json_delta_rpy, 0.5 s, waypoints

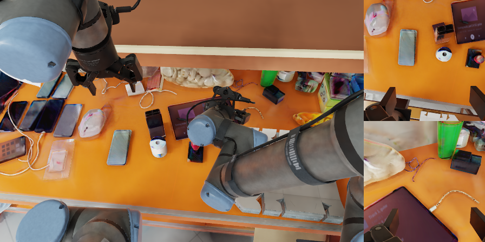R 488 -82 91, 77 -33 -54, -39 -92 0, 87. L 284 226 358, 16 3 -99, 17 -99 0, 88. Camera -111 3 769, 61 10 -79, 11 -99 -5

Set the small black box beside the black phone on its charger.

{"right": {"position": {"x": 86.3, "y": -114.0, "z": -15.6}, "rotation": {"roll": -1.2, "pitch": -2.9, "yaw": -25.2}}, "left": {"position": {"x": 0.0, "y": -0.2, "z": 0.1}}}
